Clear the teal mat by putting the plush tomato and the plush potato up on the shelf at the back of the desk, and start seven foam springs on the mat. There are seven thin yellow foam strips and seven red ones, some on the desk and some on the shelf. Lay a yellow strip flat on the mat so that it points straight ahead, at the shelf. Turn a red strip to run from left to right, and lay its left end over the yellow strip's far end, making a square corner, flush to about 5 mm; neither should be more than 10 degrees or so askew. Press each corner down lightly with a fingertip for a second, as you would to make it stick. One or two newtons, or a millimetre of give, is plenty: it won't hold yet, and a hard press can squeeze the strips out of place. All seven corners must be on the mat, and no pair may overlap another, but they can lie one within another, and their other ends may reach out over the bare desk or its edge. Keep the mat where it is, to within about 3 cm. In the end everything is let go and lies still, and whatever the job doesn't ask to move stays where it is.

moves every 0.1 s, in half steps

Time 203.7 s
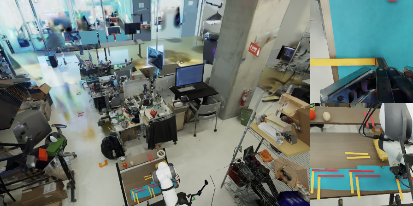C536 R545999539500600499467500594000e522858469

R500506500
R500508500
R498508500
R498508502
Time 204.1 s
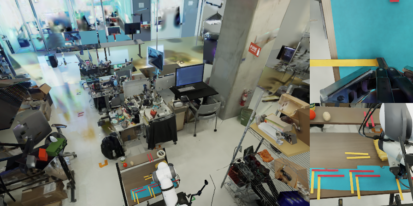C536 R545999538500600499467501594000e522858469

R500508504
R500506504
R500506504
R500506504
R503506506
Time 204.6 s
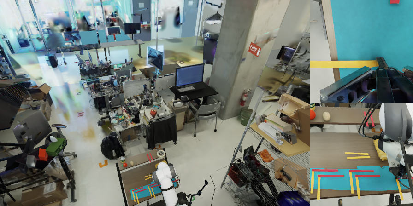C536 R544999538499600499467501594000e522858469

R503506506
R505506506
R505506506
R504506504
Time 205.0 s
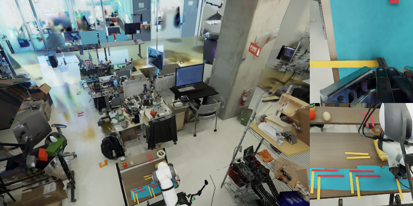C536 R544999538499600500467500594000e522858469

R504506504
R502504502
R502502502
hold
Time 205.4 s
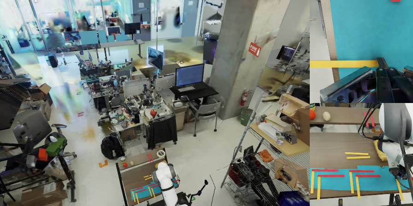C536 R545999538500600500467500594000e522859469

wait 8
R498500502
R500502500
hold
hold
hold
hold
hold
hold
hold
R500502500
hold
hold
hold
hold
hold
hold
hold
R500502498
hold
hold
R499492494
R499484490
R499472490
R499460488
R489448491
R479436494
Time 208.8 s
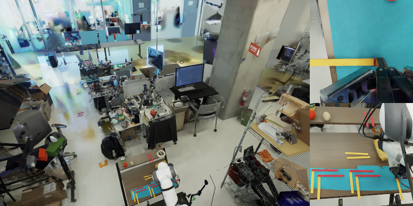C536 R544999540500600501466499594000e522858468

R452438501
R430442503
R424452504496504498500
R419462510496506498523
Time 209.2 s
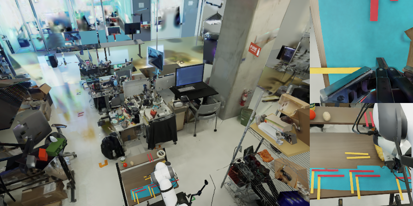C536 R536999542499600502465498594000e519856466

R419470518496506496523
R420474524496506496520
R421480530496506496511
R421486532495506494500
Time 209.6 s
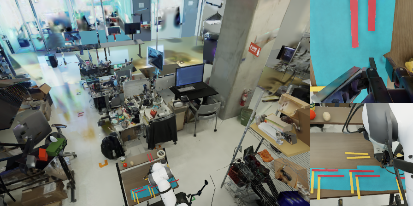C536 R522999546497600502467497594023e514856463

R421492534495506494500
R421494536495506492500
R421494536497506492500
R421494538497506492500
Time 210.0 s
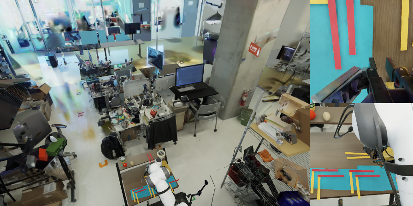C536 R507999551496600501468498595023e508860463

R421494538497506492500
R420494540497506492500
R422494540497506490500
R422502540497506490500
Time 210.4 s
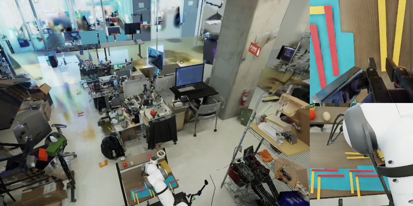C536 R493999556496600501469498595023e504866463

R424508540497506490500
R432512539499504490500
R459508528499504490500
R476518523499504490500
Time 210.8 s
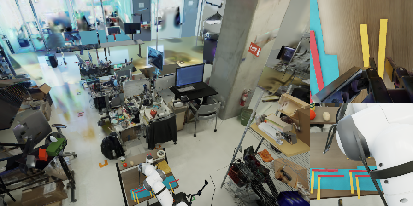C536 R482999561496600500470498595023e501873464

R487524515499504490500
R493522513499504490500
R499520510499504490500
R503516508499504492500
